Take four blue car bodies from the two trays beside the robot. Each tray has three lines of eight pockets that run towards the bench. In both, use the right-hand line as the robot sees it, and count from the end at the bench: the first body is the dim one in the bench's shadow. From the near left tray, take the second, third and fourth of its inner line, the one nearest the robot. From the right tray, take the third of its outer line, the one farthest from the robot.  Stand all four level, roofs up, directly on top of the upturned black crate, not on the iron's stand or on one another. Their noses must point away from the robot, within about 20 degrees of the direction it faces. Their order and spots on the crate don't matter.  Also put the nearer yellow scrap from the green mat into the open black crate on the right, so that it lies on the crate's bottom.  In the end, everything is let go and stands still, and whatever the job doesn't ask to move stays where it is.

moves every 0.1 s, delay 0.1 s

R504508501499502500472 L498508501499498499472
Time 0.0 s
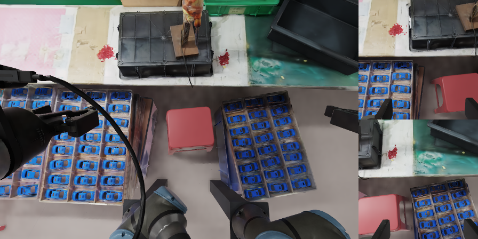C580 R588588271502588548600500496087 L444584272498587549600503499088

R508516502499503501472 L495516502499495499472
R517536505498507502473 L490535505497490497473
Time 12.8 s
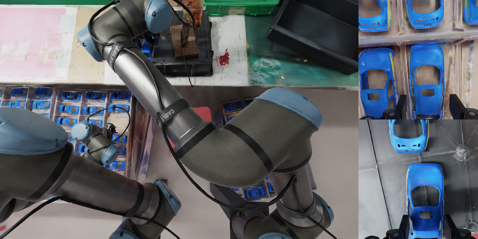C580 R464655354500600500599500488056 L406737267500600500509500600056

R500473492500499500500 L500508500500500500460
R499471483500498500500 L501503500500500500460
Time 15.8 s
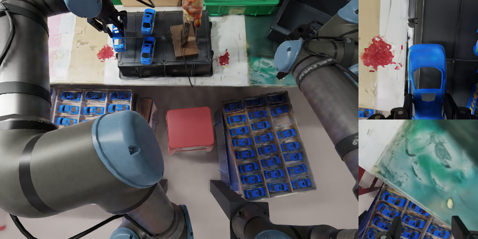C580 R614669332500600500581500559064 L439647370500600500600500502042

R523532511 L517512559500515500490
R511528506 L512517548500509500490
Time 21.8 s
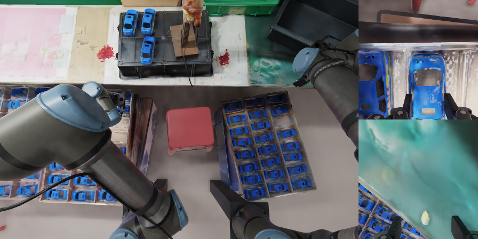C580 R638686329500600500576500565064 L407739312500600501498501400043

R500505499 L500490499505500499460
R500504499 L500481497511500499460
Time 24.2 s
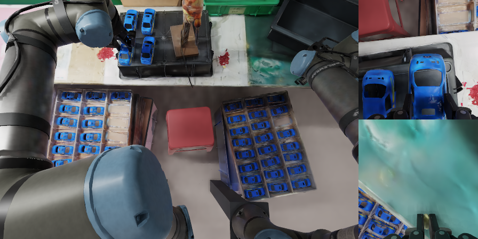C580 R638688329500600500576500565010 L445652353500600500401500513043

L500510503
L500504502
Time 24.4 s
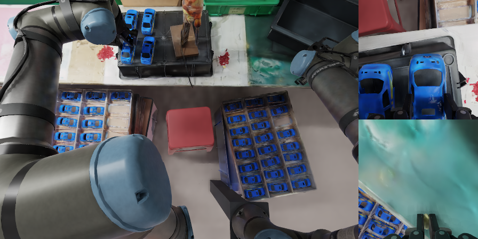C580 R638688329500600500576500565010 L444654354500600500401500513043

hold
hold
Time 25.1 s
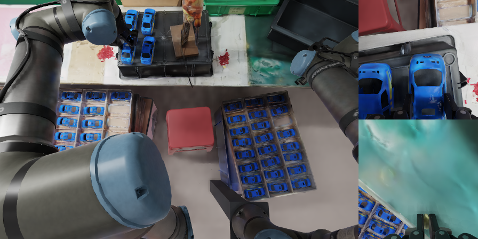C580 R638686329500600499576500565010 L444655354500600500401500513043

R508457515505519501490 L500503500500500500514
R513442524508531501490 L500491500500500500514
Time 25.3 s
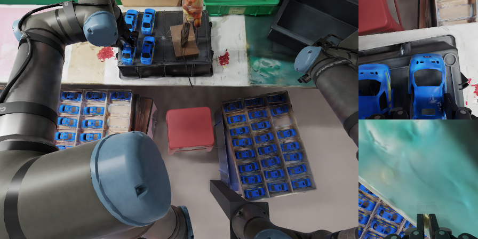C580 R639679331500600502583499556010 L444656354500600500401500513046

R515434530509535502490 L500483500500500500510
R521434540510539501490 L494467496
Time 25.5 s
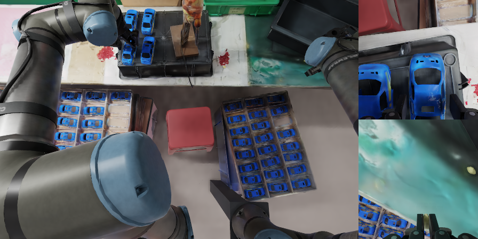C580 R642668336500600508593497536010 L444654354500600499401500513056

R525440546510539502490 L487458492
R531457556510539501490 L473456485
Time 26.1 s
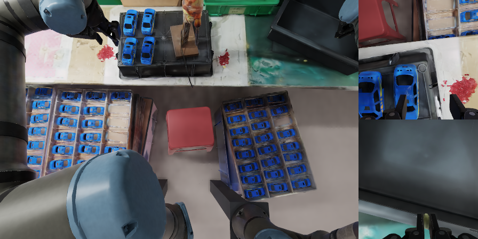C580 R659652367509597523593500463010 L432636347500600499401500513056

R523538543504514500490 L494494497
R516549529501503500490 L499498500
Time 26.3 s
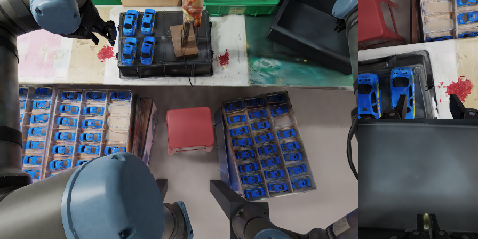C580 R664659376511596524588501453010 L431635346500600500401500513056

R513552524
R508549516
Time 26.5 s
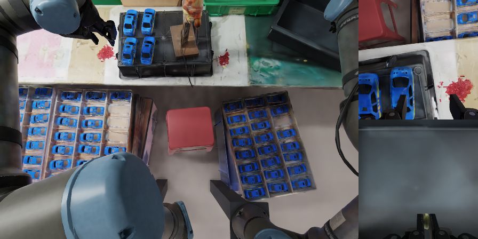C580 R666668380512596524588502452010 L431635346500600500401500513056

R506542513
R504531509
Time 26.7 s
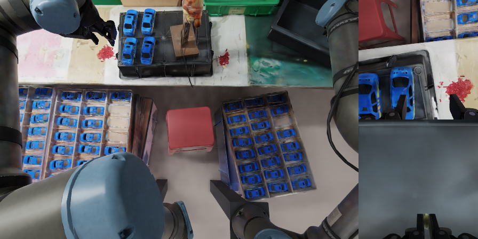C580 R667677383512596524588502452010 L431635346500600500401500513056

R504524508
R502512504500501500520
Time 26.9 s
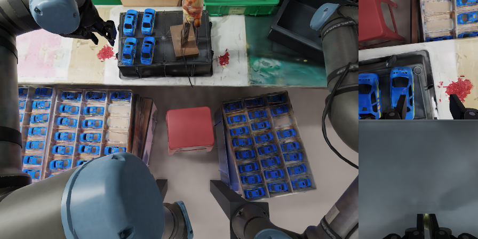C580 R668681384512596524588502452010 L431635346500600500401500513056

R501505502500501500520
R500499501501500500520
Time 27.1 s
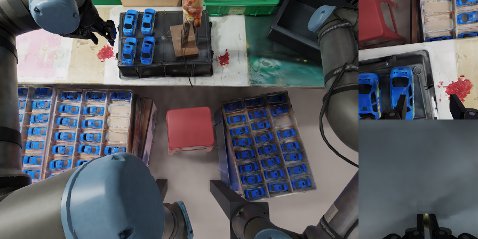C580 R668683384512596524587502451019 L431635346500600500401500513056

R500499501501500500511
R499491499
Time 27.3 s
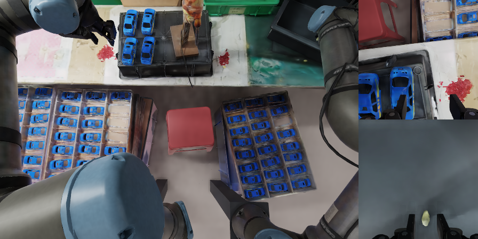C580 R668683384512596525587502452030 L431635346500600500401500513056

R499481497
R496464492
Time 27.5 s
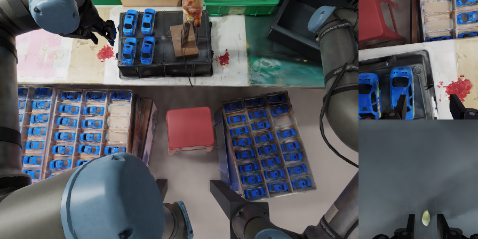C580 R668680384512596525587502451030 L431635346500600500401500513056

R494453488
R493444486
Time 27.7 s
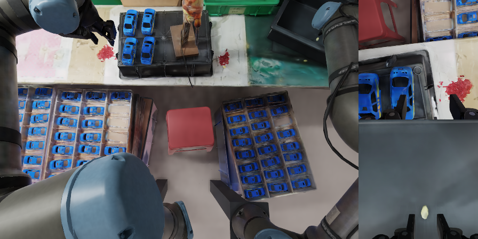C580 R667673382512596525587502451030 L431635346500600500401500513056

R492444486
R494456490
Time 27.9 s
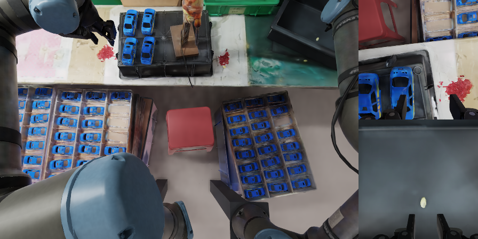C580 R666663379512596525587502451030 L431635346500600500401500513056

R495468493
R498485497
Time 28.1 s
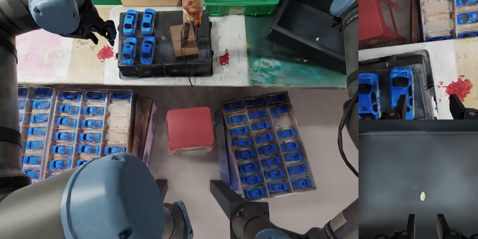C580 R665657378512596524587502451030 L431635346500600500401500513056

R498492499
R499498501
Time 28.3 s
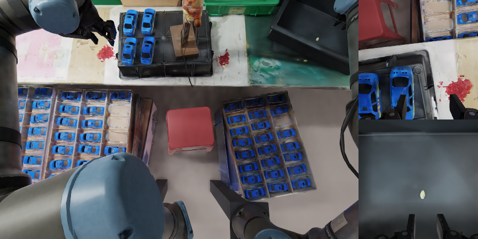C580 R665655377512596525587502451030 L431635346500600500401500513056

hold
R499498501
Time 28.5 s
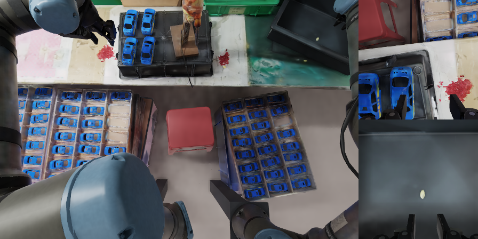C580 R665655377512596525587502451030 L431635346500600500401500513056

hold
hold
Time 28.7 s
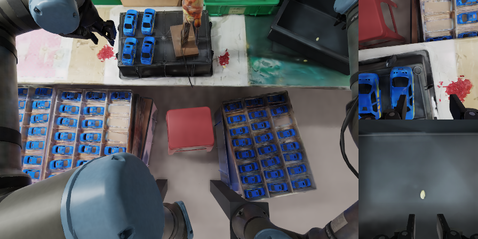C580 R665655377512596525587502451030 L431635346500600500401500513056

hold
hold
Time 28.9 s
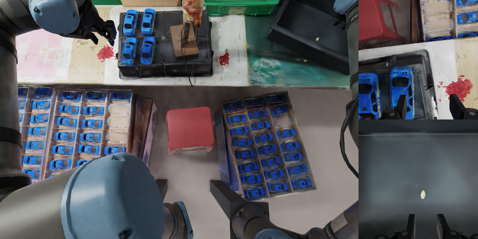C580 R665655377512596525587502451030 L431635346500600500401500513056

hold
hold
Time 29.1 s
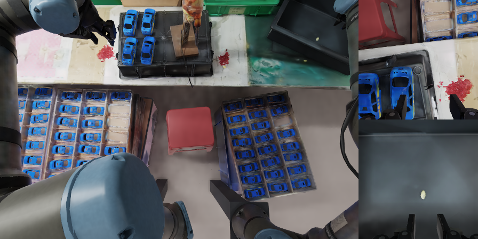C580 R665655377512596525587502451030 L431635346500600500401500513056

hold
hold
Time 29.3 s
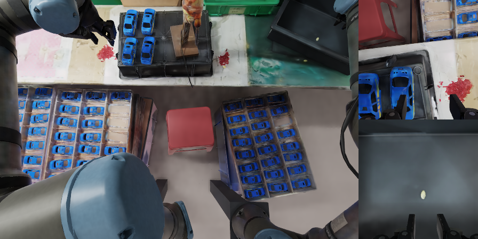C580 R665655377512596525587502451030 L431635346500600500401500513056

hold
hold
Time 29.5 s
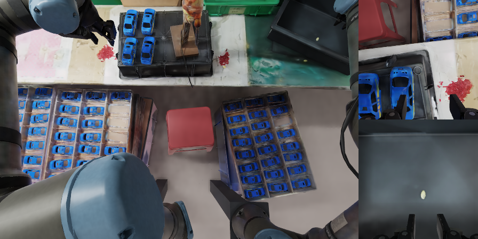C580 R665655377512596525587502451030 L431635346500600500401500513056

hold
hold
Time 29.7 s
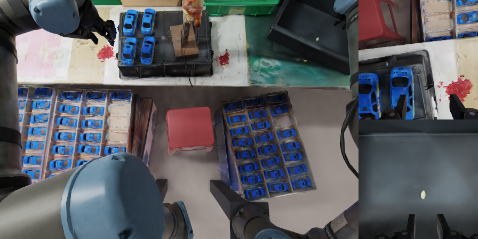C580 R665655377512596525587502451030 L431635346500600500401500513056

done
